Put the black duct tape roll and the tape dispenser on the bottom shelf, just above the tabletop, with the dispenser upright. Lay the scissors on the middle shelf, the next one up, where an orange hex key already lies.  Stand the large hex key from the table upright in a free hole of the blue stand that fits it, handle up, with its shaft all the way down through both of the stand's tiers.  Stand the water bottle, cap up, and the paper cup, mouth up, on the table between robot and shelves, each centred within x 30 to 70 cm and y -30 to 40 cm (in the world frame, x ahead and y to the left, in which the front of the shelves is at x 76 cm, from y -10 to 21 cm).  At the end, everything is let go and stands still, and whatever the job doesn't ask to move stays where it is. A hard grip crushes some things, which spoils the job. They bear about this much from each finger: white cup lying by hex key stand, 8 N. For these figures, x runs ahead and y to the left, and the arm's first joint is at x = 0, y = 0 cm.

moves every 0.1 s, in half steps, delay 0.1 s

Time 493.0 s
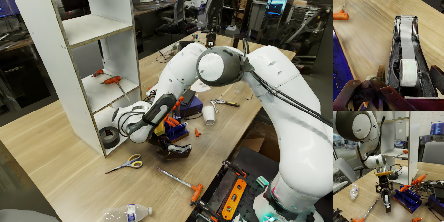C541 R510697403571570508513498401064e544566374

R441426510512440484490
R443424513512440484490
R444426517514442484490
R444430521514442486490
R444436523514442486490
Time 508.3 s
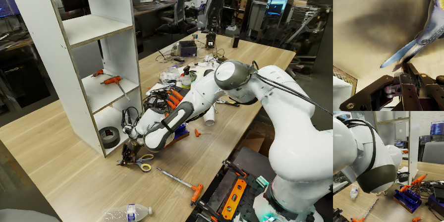C541 R445713390447581473546500411000e568594395

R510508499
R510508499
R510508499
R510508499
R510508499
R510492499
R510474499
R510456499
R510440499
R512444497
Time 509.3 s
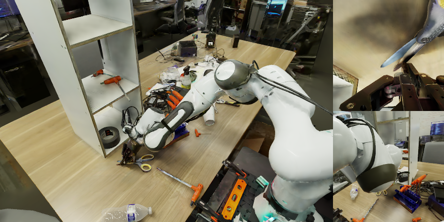C541 R445713391447581473545500411000e568594395

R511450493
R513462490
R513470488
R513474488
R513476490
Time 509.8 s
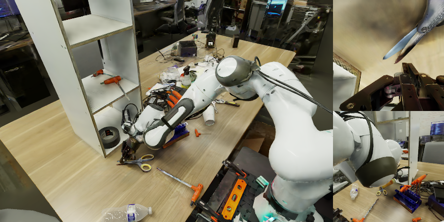C541 R445709391448581474546501411000e568590395

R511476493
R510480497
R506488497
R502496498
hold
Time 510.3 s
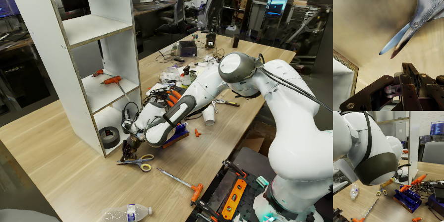C541 R447706390449582473546500411000e570587395

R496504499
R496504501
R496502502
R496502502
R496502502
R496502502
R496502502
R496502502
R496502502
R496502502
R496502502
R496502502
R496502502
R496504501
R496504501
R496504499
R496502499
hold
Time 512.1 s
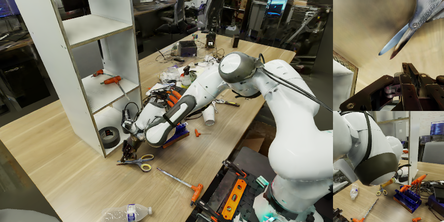C541 R447706390449581473546499411000e570587395

hold
hold
hold
hold
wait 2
R521494505500514502514
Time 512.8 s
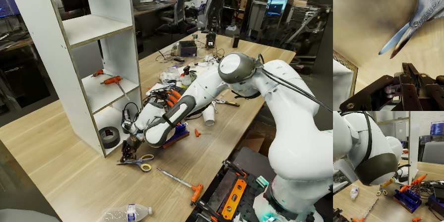C541 R446706390449581473547499411000e570587395

R540488511500528502510
R566484512500542502532
R592480510500546498524
R602472507499544496535
R599466505499540494526
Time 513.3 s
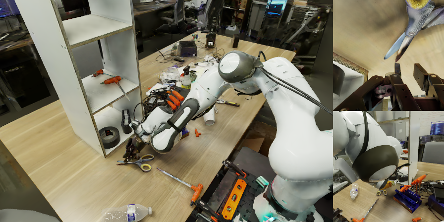C541 R451706393440578483529501404026e570584395

R589462505499534494517
R573466501501526494508
R563474500499522494500
R554480499499520494500
R550486500498520496500
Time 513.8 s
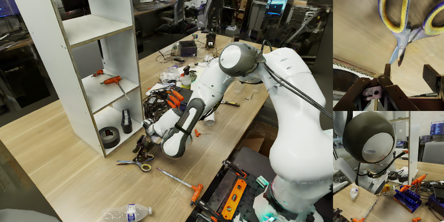C541 R461702394438578493512501401047e569574392

R546488500498518496500
R544490498498516496500
R542490499498516496500
R540488499498516496500
R536488497498512496500
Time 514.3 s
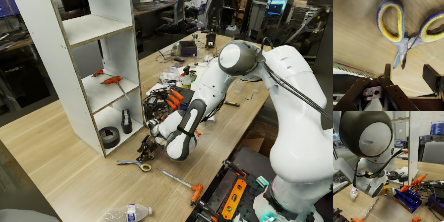C541 R466703396437578498503501400047e568572391

R530488496498508496500
R524486495498506496500
R522488495499506496500
R520488495499506496500
R519488494499504496500
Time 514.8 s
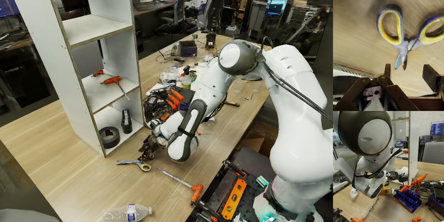C541 R468702396437578500500500400047e568571391

R517488494
R512490497
R508494499
hold
hold
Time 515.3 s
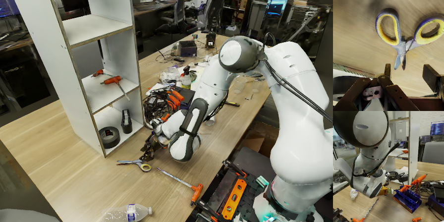C541 R470700395438579501499500400047e567567389

R498506498
R496506501
R496504501
R496504501
R476526501
R456548502498498502500
R454550504
R446562505
R445570509
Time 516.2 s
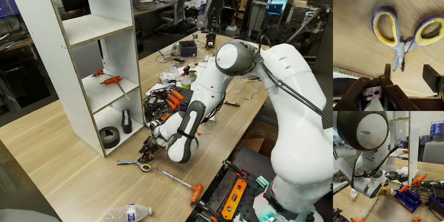C541 R467704394438579500500500400047e565570389

R457558510
R463552511
R469544510
R475536511
R479532511
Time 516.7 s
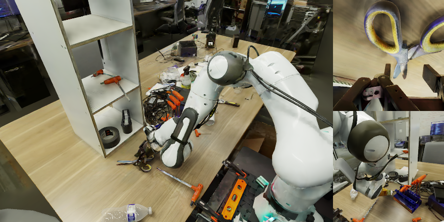C541 R461711394437578500499500400047e560578389

R485526508
R491522507
R493518507
R495516507
R497516506499496496460
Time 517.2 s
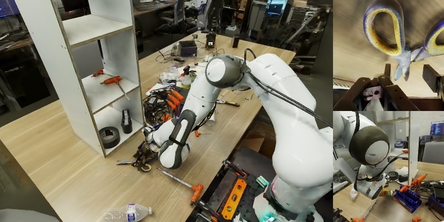C541 R459713395437578500499500400047e559581389

R497516506499496496460
R497514504502498498460
R496508502502498500465
R498506500500498500474e504508503
R500506498500498500479
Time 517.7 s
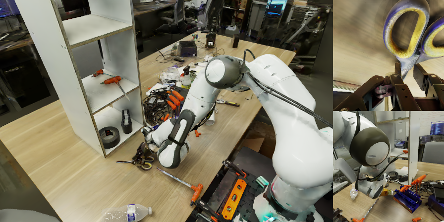C541 R459714396438579500500500400020e559582389

R500506498500500500480
R502506498500500500480
R502506498
R502506498
R502506498
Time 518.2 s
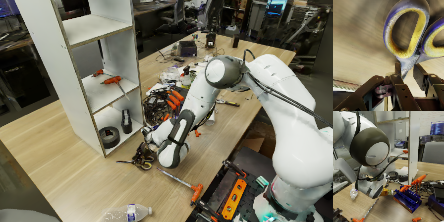C541 R458714396438579500500500400020e558581389

R502506498
R502488498
R502470498
R502452498
R502436498
R506440497
R511450495
R517462492
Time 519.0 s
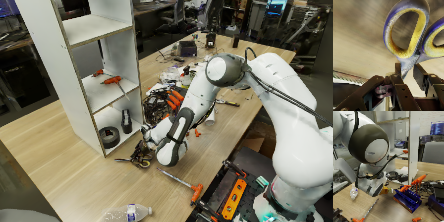C541 R456710396437578501500501400020e559579389

R519470490
R517476490
R513484492
R507490495
R501496496
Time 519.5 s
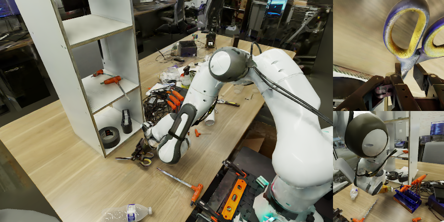C541 R459706396438579500501501400020e560575388

R496500499
R494504501
R494504503
R494504503
R494504503
R494504503
R494504503
R494504503
R494504503
R494504503
R494504501
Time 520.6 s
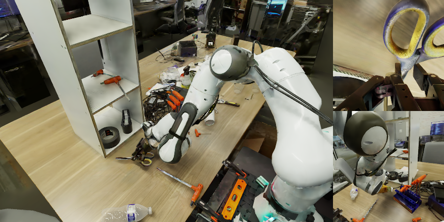C541 R459705395438579500500500400020e561574388

R496504501
R496504499
hold
hold
hold
